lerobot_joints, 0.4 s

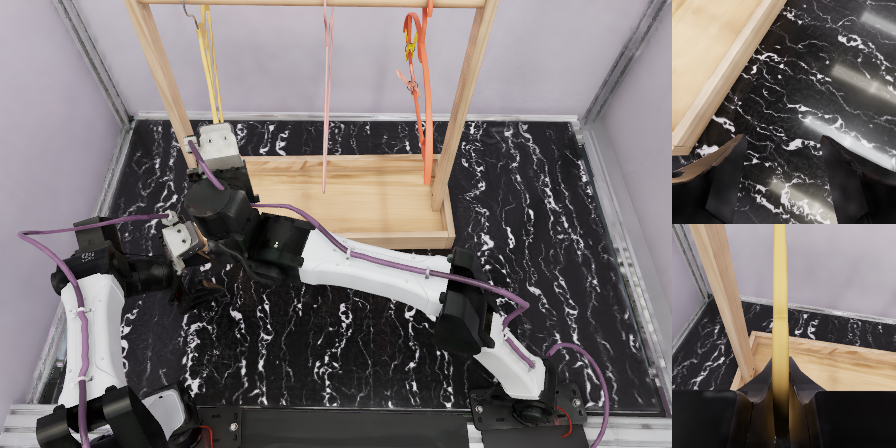R joints 70 128 127 -6 63 5, 337 186 330, 99 13 -5, 13 -99 2, 6. L joints 17 64 49 -60 61 72, 225 240 167, 39 -79 -46, -90 -44 -1, 64. Camera -182 40 960, 53 -3 -85, -7 -100 -1
{"right_j1.pos": 70.0, "right_j2.pos": 127.7, "right_j3.pos": 126.9, "right_j4.pos": -5.6, "right_j5.pos": 62.7, "right_j6.pos": 4.5, "right_grip.pos": 7, "left_j1.pos": 17.4, "left_j2.pos": 63.6, "left_j3.pos": 49.0, "left_j4.pos": -59.6, "left_j5.pos": 61.1, "left_j6.pos": 72.3, "left_grip.pos": 74}

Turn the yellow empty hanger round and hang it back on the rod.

{"right_j1.pos": 70.1, "right_j2.pos": 127.4, "right_j3.pos": 126.9, "right_j4.pos": -6.9, "right_j5.pos": 63.3, "right_j6.pos": 4.7, "right_grip.pos": 0, "left_j1.pos": 17.4, "left_j2.pos": 63.6, "left_j3.pos": 49.0, "left_j4.pos": -59.6, "left_j5.pos": 61.1, "left_j6.pos": 72.3, "left_grip.pos": 75}
